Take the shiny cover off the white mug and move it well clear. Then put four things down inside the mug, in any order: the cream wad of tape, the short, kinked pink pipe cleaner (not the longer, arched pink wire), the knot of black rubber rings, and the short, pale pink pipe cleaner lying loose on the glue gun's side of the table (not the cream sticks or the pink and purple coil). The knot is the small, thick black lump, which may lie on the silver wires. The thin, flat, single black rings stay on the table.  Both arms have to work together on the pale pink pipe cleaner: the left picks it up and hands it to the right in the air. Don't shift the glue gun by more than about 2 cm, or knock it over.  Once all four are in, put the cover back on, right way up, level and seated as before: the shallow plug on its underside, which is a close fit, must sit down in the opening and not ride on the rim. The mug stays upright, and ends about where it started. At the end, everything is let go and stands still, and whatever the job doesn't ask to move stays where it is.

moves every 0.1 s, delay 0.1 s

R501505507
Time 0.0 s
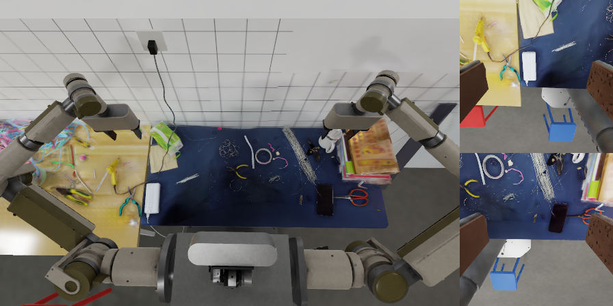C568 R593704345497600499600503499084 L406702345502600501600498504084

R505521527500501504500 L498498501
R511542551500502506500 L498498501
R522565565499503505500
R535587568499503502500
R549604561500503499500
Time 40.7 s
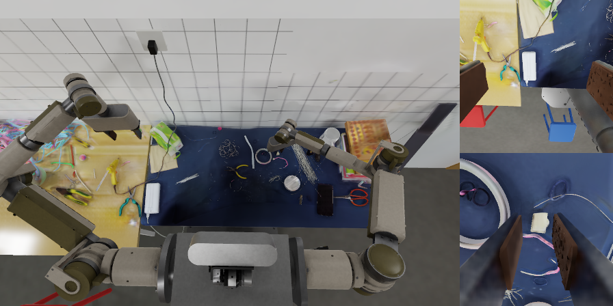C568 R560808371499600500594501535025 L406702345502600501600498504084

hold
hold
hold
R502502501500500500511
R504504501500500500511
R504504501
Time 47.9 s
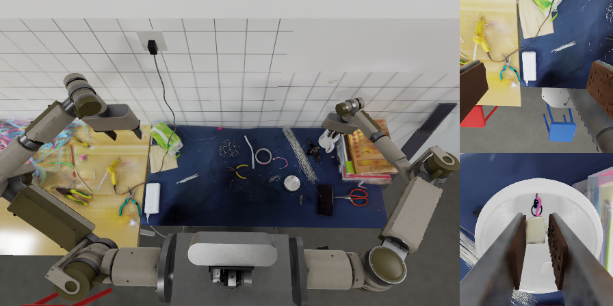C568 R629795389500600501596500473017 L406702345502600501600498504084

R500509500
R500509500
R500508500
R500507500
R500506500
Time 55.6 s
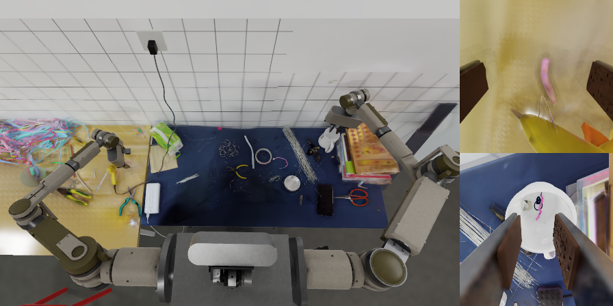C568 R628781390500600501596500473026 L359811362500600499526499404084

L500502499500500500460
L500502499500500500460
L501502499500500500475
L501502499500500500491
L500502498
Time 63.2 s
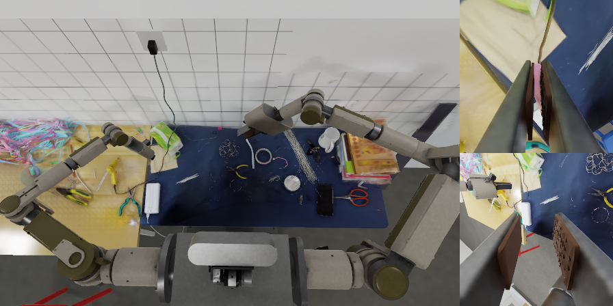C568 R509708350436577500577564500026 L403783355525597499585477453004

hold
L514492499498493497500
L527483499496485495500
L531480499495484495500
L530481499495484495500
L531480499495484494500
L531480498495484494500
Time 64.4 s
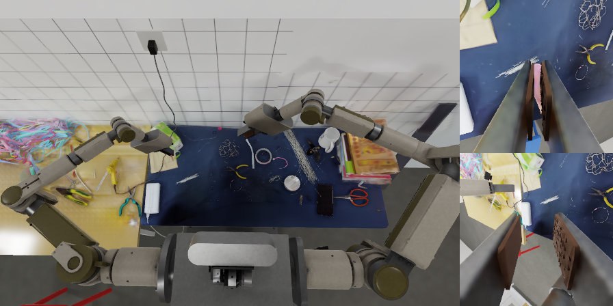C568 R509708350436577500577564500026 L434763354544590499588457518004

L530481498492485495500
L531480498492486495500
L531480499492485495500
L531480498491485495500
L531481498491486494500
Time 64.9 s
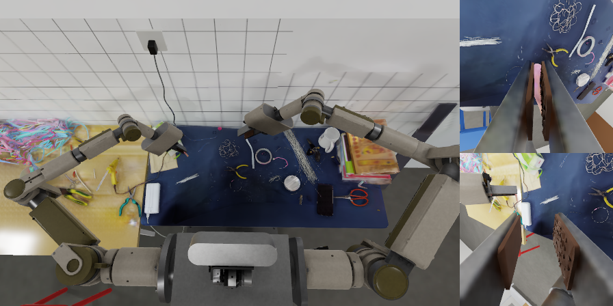C568 R509708350436577500577564500026 L451753352553585499574455550004

L531481498491486494500
L531480498490486495500
L531480498490487495500
L531480498490487495500
L531480498490487495500
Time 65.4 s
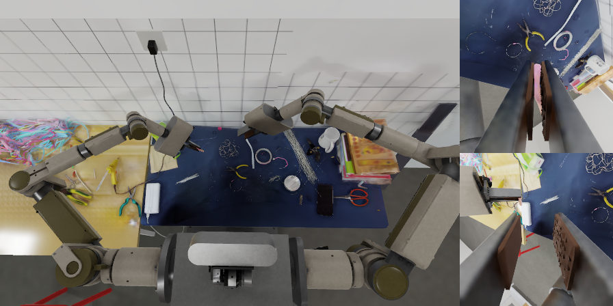C568 R509708350436577500577564500026 L467742351561579498552461576004

L531481498489487494500
L531481498489487494500
L531481498489487495500
L530481498488488495500
L531480498488488495500
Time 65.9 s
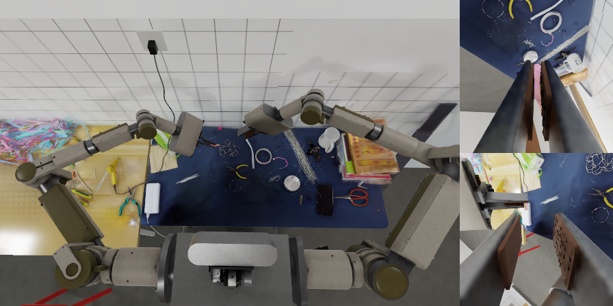C568 R509708350436577500577564500026 L484732350569572498527477593004

L531480498488488495500
L531481497488489495500
L531481498487489495500
L530481498487489495500
L518489498493494497500
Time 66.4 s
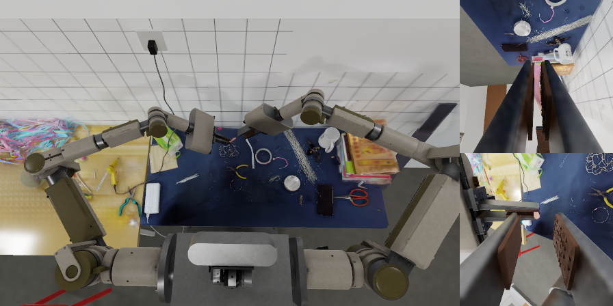C568 R509708350436577500577564500026 L500721349576565498503500600004

L504498499
hold
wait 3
L503493500
L506485500
L508485500
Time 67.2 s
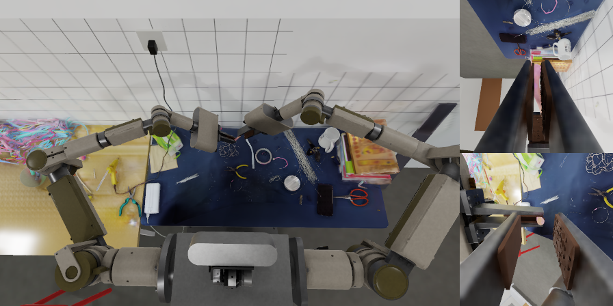C568 R509708350436577500577564500026 L503718349577564498502501600004

L509488500
L507492500
L506493499
L505495500
L504496500
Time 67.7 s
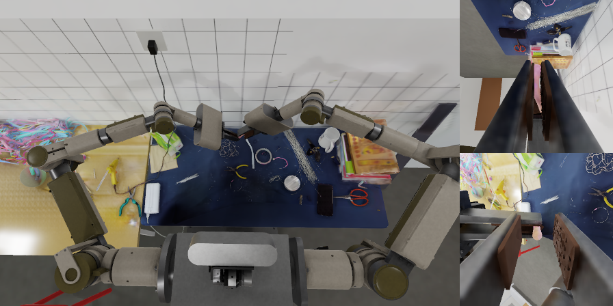C568 R509708350436577500577564500026 L506713349577564498502501600004

L502498500
hold
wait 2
R500500500500500500495
R500500500500500500495
R500500500500500500492
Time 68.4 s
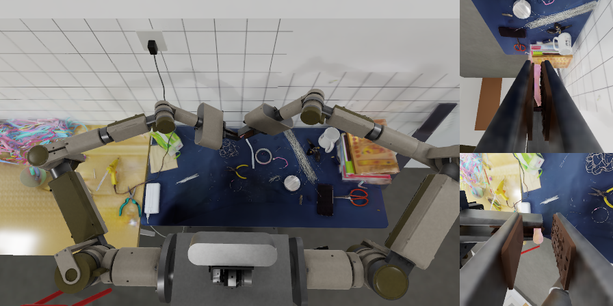C568 R509708350436577500577564500022 L507713349577564498502501600004

R500500500500500500492
R500500500500501500492
R500500500500500500493
R500500500500500500495
R500500500500500500495
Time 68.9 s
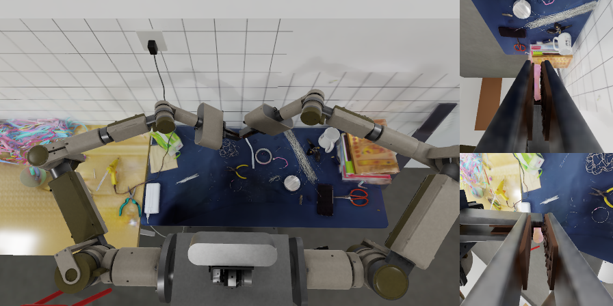C568 R509708350436577500577564500007 L507713349577564498502501600004

R500500500500500500495
R500500500501500500495
hold
hold
R500500500500500500506
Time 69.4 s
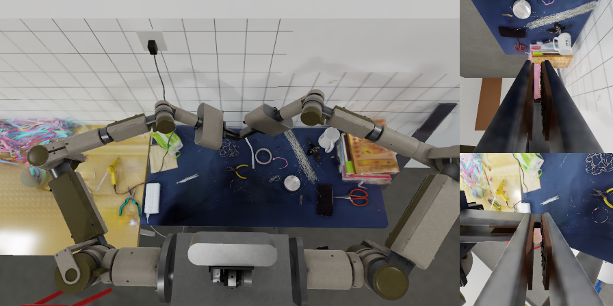C568 R509708350436577501577564499005 L507713349577564498502501600004

hold
hold
hold
L500500500500500500532
L500500500500500500532
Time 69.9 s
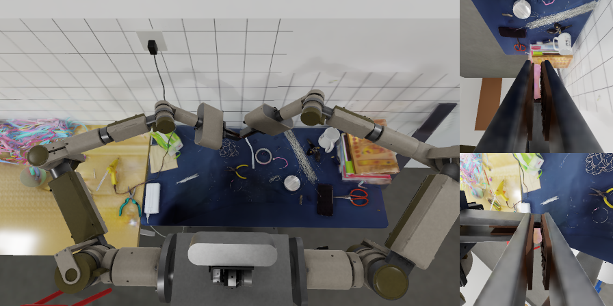C568 R509708350436577501577564500005 L507713349577564498502501600021

L500500500500500500514
hold
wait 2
L484487500
L469474500
L460470502501499505500
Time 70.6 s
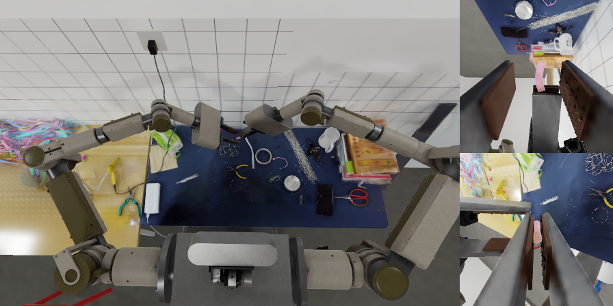C568 R509708350436577501577564500005 L500707349576564498502501600036

L456470502501499511500
L455469502501500513500
L455468502501500514500
L456469502501499513500
L456468502500499513500
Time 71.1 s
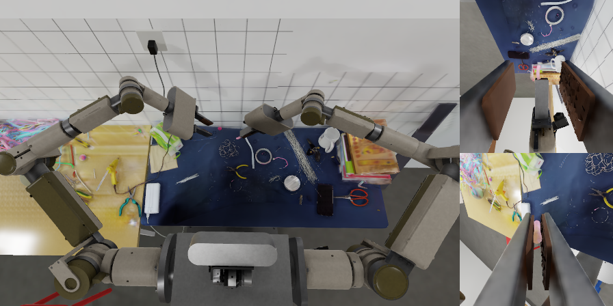C568 R509708350436577501577564500005 L476692349558581498502500600036

L476481502500500507500
L496493501
hold
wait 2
R508505512501501499500
R532520542503504495500
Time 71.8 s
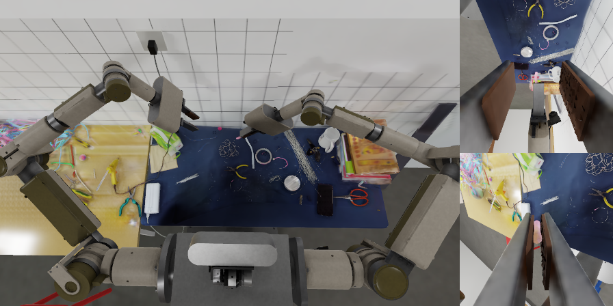C568 R510709351436577502577564500005 L469687350553585499501501600036

R566542573505508489500
R604566590504511483500
R639586586501513478500
R586554544499509487500
R599561527496508485500
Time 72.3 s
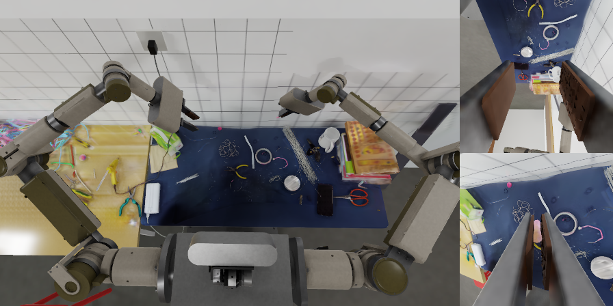C568 R561738389461591515591540488005 L469687350553585499501501600036

R650585522492509475500
R603558509493507484500
R587547492492505487500
R606551483490505483500
R583539482492505487500
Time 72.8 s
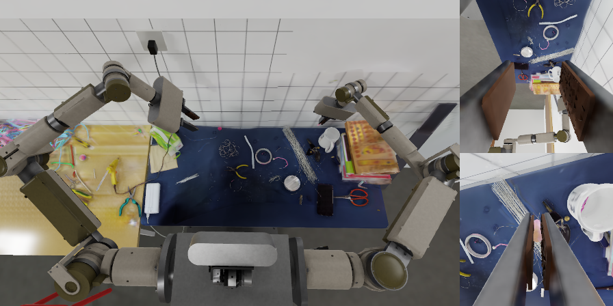C568 R621770391496600504597505475005 L469687350553585499501501600036

R531515491497502495500
R504503498
hold
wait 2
R500506500
R500512500
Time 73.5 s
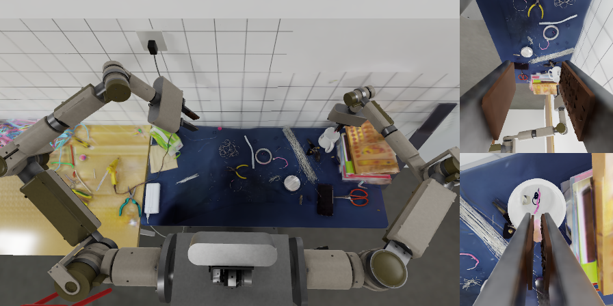C568 R628774388500600501596500473005 L469687350553585499501501600036

R500515500
R500515500
R500515499
R500514499
R500508500
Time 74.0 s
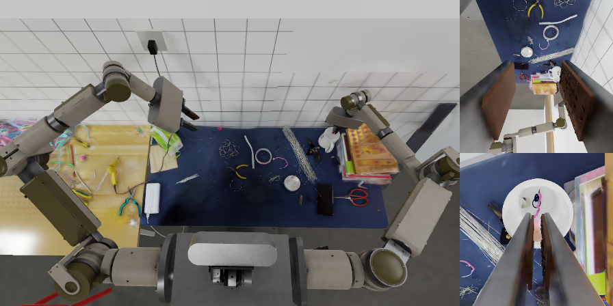C568 R629782388500600501596500473005 L469687350553585499501501600036

R500509500
R500513500
R500515500
R500514500
R500512499
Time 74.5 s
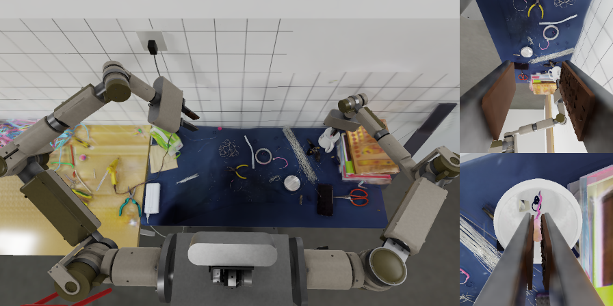C568 R629788389500600501596500473005 L469687350553585499501501600036

R500512499
R500510500
R500509500
R499508500
R499508500
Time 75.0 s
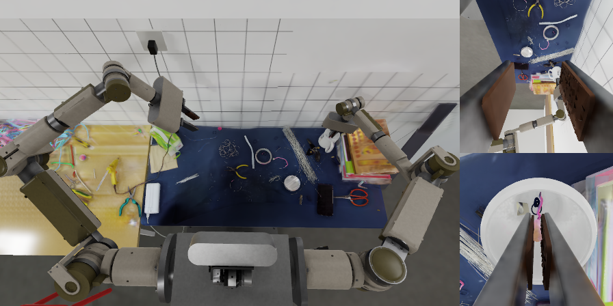C568 R628793389500600501596500473005 L469687350553585499501501600036

R500507500
R500506499
R500506500
R500505500
R500504500
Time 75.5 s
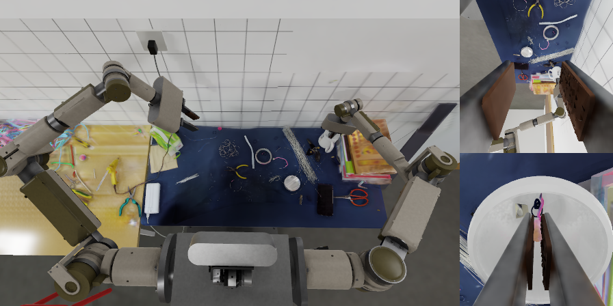C568 R628796389500600501596500473005 L469687350553585499501501600036

R500504500
R500504500
R500504500
R500503500
R500503500
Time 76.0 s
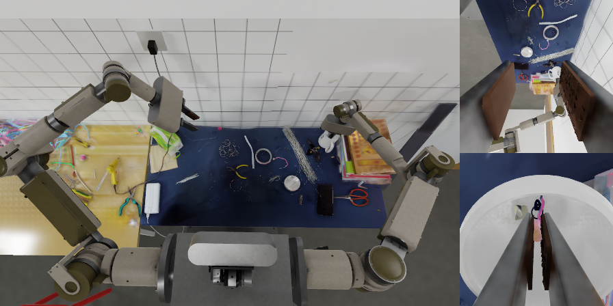C568 R628798389500600501596500473005 L469687350553585499501501600036

R500502500
R500503499
R500503500
R500503500
R500502500
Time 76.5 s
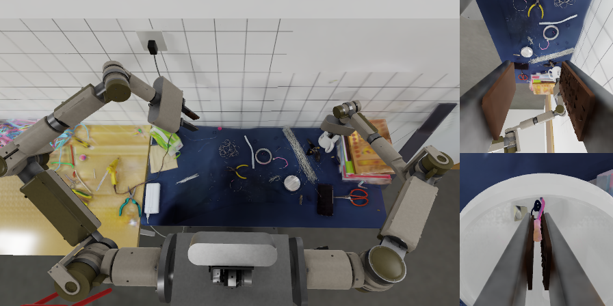C568 R628799389500600501596500473005 L469687350553585499501501600036

R500502500
R501503500
R500503500
R500503500
hold
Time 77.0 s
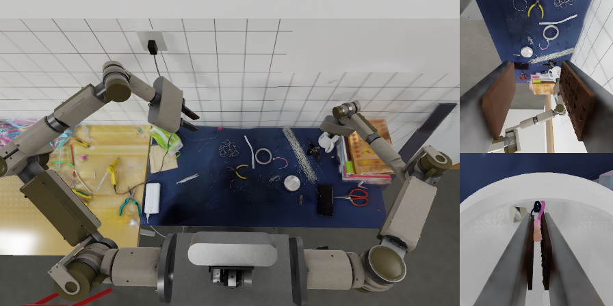C568 R628801389500600501596500473005 L469687350553585499501501600036

hold
hold
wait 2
R500500500500500500514
R500500500500500500513
hold
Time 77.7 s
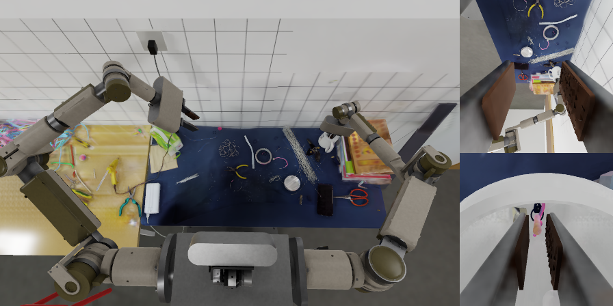C568 R628801389500600501596500473018 L469687350553585499501501600036

hold
hold
hold
R500483500
R500466500
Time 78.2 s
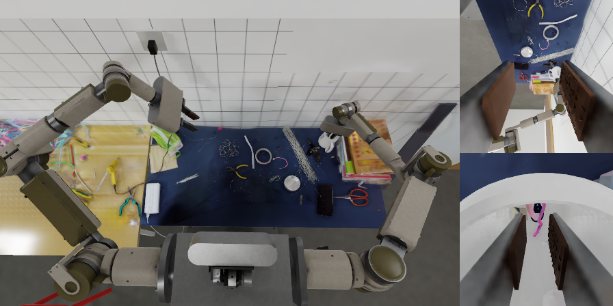C568 R627799389500600500597500474018 L469687350553585499501501600036

R501461501
R501460501
R500477502
R500493502
hold
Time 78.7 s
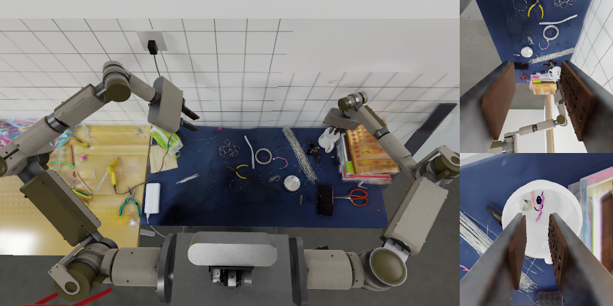C568 R628784389500600501597500474018 L469687350553585499501501600036

hold
R500493500500501500540
R500486500499501500540
R493483493500500500540
R487483486501500500526
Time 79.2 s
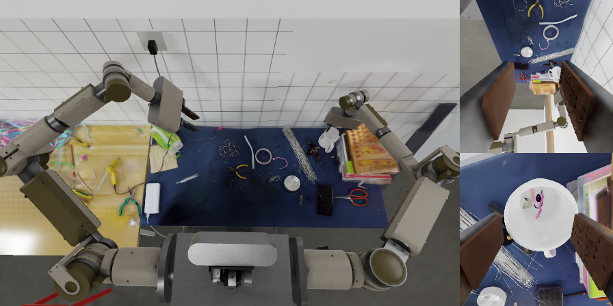C568 R626780388500600500596500473073 L469687350553585499501501600036

R485484483500499500510
R486483483
R493490491
R499497498
hold
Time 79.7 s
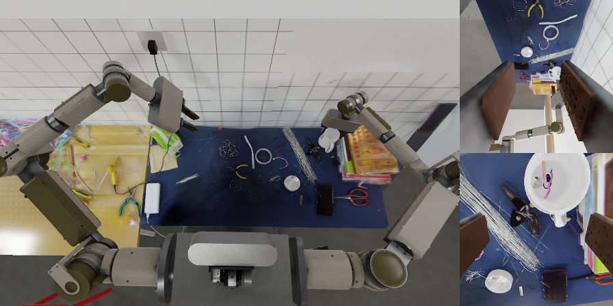C568 R621774381500600500597500474083 L469687350553585499501501600036

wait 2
R496506496
R485520483499497498500
R470537465498494496500
R456547449498491495500
R446550435498489497500
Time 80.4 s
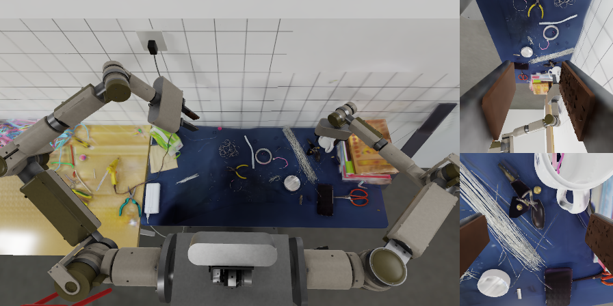C568 R610787369506600499598494481083 L469687350553585499501501600036

R439546427499489500500
R438536423500489502500
R444525427500490504500
R455514440500493505500
R472506462500496504500
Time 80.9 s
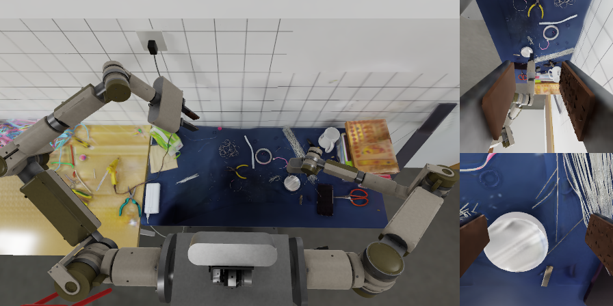C568 R581802336502600501600498497083 L469687350553585499501501600036

R489503485
R499501498
hold
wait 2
R500503500
R501506501
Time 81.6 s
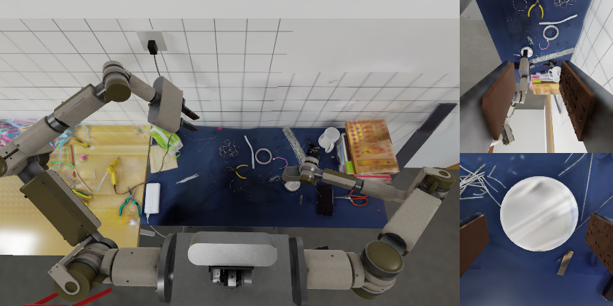C568 R577804330500600501600500499083 L469687350553585499501501600036

R501507501
R500505500
R500505500
R501505500
R500505500
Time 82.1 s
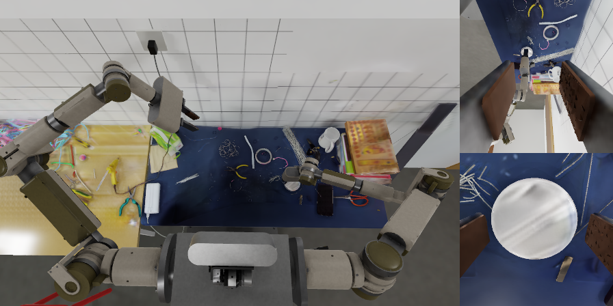C568 R578807330500600501600500499083 L469687350553585499501501600036

R500505500
R500504500
R500504500
R500504500
R500503499
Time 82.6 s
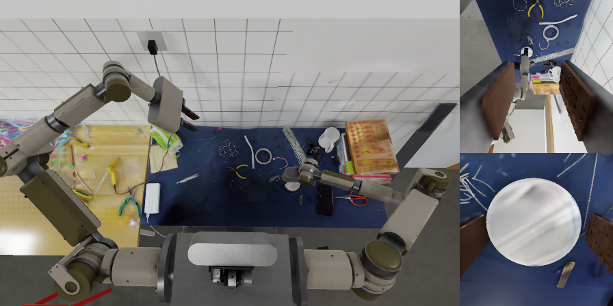C568 R578809330500600501600500499083 L469687350553585499501501600036

R500503499
R500502500
R500502500
R500503500
R500503500
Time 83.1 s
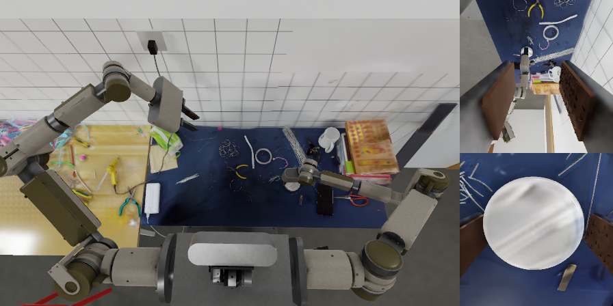C568 R578811330500600501600500499083 L469687350553585499501501600036

R500502500
R500502500
R500503500
R500503500
R500502500
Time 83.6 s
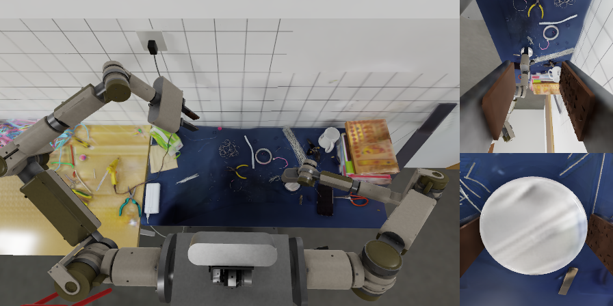C568 R578812330500600501600500499083 L469687350553585499501501600036

R500502500
hold
hold
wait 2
R500500500500500500495
R500500500500500500495
